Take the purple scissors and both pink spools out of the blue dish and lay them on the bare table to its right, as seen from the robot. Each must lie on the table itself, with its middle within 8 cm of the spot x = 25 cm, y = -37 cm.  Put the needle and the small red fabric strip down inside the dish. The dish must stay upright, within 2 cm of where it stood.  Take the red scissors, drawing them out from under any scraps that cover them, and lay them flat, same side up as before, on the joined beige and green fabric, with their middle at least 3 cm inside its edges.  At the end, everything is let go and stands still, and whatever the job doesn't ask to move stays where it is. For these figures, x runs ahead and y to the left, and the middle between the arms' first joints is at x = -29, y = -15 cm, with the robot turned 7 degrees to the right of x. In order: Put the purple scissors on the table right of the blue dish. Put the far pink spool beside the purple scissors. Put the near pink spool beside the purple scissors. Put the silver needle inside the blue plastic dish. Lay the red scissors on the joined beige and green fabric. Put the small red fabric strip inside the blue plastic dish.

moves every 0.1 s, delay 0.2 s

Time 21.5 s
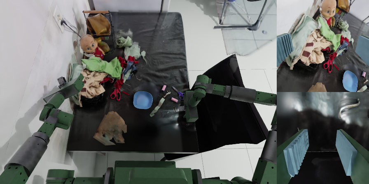C565 R573762336500600500493500600037e651669322 L425692356500561579589463528086e428601230

R508518486500496500500
R503518497
R500510500
R500502499
hold
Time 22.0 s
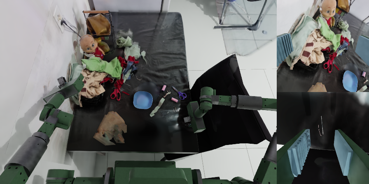C565 R579769326500600501484499599033e658671319 L425692356500561579589463528086e428601230

hold
R496507500500495500490
R493514499500490500490
R494516499500493500495
R496516499
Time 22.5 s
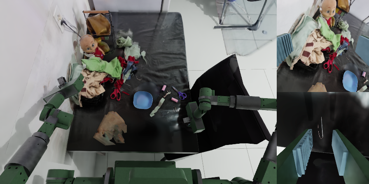C565 R578771326500600501479499598026e657672320 L425692356500561579589463528086e428601230

R498509500
R500502500
hold
hold
R500502500
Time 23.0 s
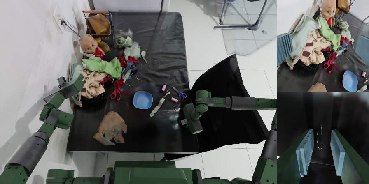C565 R577776326500600501475500597024e655675323 L425692356500561579589463528086e428601230

R500503500
R500502500
R500503500
R500504500
R500503500
R500500500
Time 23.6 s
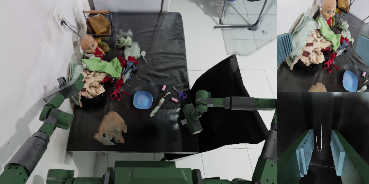C565 R576777326500600501474499597024e654676323 L425692356500561579589463528086e428601230

hold
hold
R501499500
R501498500
hold
R500500500500500500477
R500500500500500500477
R500500500500500500493
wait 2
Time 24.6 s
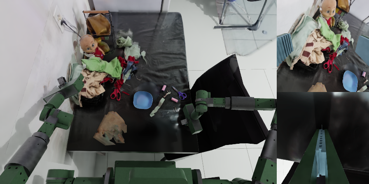C565 R577777326500600501475499597000e654675323 L425692356500561579589463528086e428601230

hold
R500493500
R500486500
R492477504
R484470509
R490481507
R498495502
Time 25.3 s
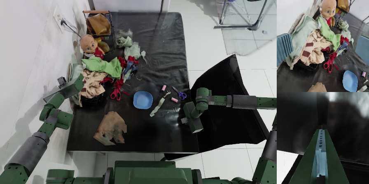C565 R575770327500600500475500597000e654672322 L425692356500561579589463528086e428601230

hold
hold
R489500505
R479500511
R464500518
R452500524
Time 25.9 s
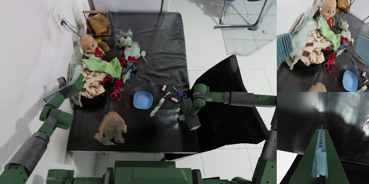C565 R570767330500600501475499597000e648671324 L425692356500561579589463528086e428601230

R447501525
R447501525
R447501525
R446501525
R446500525
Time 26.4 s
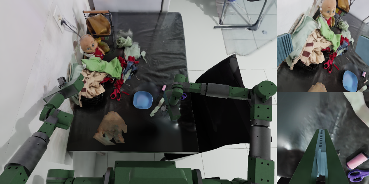C565 R544767344500600501475499597000e624674332 L425692356500561579589463528086e428601230

R445500526
R450502523
R454504521
R470513513
R486522504
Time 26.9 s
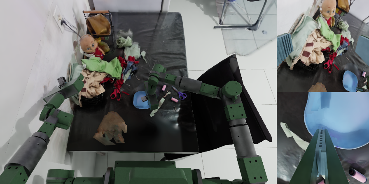C565 R514767359500600501475499597000e596681334 L425692356500561579589463528086e428601230

R495520501
R499514500
R500507500
R500502500
hold
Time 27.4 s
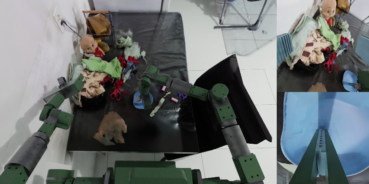C565 R511775360500600500475500597000e588687334 L425692356500561579589463528086e428601230

hold
R500500500500500500516 L510507502497501501500
R500500500500500500516 L519515504494502502500
R501484500500500500506 L533525507490503503491
R502467500 L543533509486504503491
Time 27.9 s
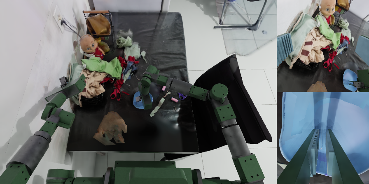C565 R511775360500600500475500597013e589686334 L428694357501563577590465527086e429601233

R523463499500500500506 L546538509486504504490e513502545
R545464498501500500506 L547539510486504504492
R558472499501500500509 L546540509486506505491
R563480499500501500507 L544543508486504503493
R564482498500501500509 L540548507485505504490
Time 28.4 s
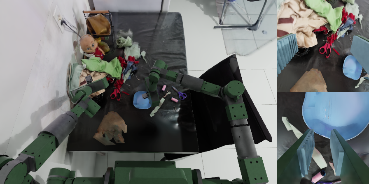C565 R523760359500600501474499597025e601677333 L451712362501580560593478528070e437603254

R563482498500501500507 L536551506484505505491
R556484498500501500507 L527556504481506505487
R549486498500500500505 L518560501480506505489e491536573
R535490499 L508562499482505504489e492540566
R523494500 L501563498484505504492
